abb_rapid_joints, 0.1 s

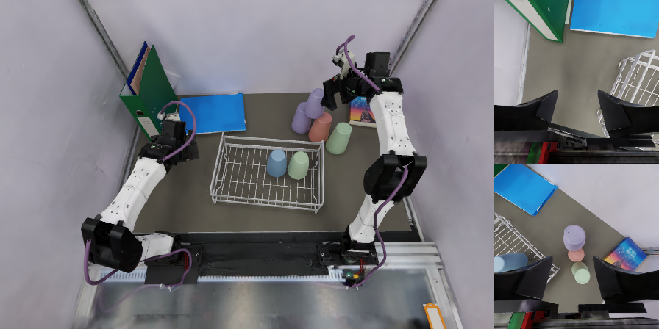R joints -4 108 113 -47 -30 -29, 496 -266 272, 67 47 -58, 60 -80 4, 86. L joints -14 71 62 -41 -21 -19, 315 282 182, 65 21 -73, 25 -97 -6, 86. Camera -163 8 944, 49 4 -87, 0 -100 -4
T_ROB_R: MoveAbsJ [-3.8,107.7,113.0,-47.3,-30.2,-28.6], vmax, fine, tool0;
T_ROB_R: g_MoveTo 86.1;
T_ROB_L: MoveAbsJ [-13.7,71.2,61.8,-41.5,-21.2,-18.8], vmax, fine, tool0;
T_ROB_L: g_MoveTo 86.2;

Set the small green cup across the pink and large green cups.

T_ROB_R: MoveAbsJ [-3.6,105.0,109.7,-54.6,-34.8,-34.5], vmax, fine, tool0;
T_ROB_R: g_MoveTo 86.2;
